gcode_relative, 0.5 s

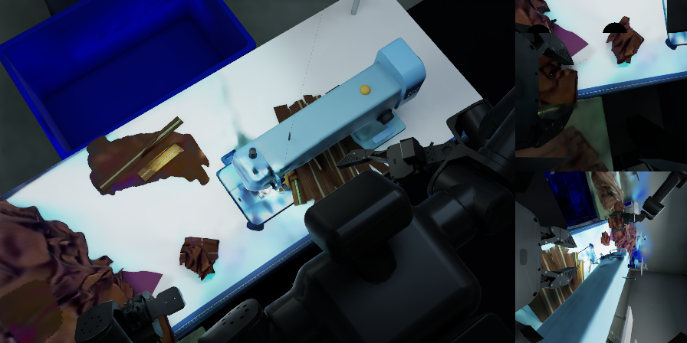R 229 -166 112, 43 75 -50, 87 -50 0, 54. L 194 371 3, -3 -17 -99, -99 17 0, 103. Camera -49 268 1531, 27 -18 -95, -56 -83 0

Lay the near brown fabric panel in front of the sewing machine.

T1 G91 G1 X0.0 Y0.0 Z0.0 A0.0 B0.0 C0.0 S54.5
T2 G91 G1 X-0.2 Y-0.2 Z-0.3 A0.0 B0.0 C0.0 S62.1
